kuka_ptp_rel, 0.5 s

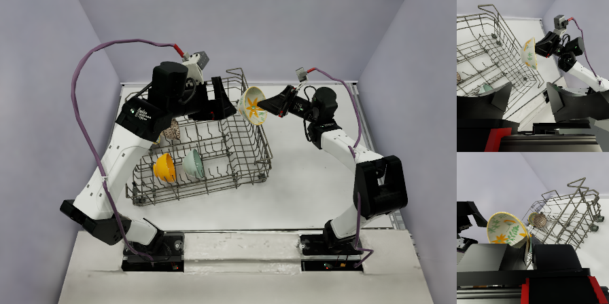R joints 12 92 60 36 -47 47, 397 -66 299, 50 86 6, 63 -32 -71, 5. L joints -33 81 106 -53 11 -29, 289 68 404, 62 -62 -47, -38 -77 51, 82. Camera -172 46 966, 50 0 -87, -1 -100 0

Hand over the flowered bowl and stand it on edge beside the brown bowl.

R: PTP_REL {A1 1.79, A2 3.29, A3 2.59, A4 0.93, A5 1.23, A6 -0.62}
R: GRIP(0.0)
L: PTP_REL {A1 0.09, A2 0.01, A3 0.10, A4 -0.12, A5 0.06, A6 0.04}
L: GRIP(81.8)
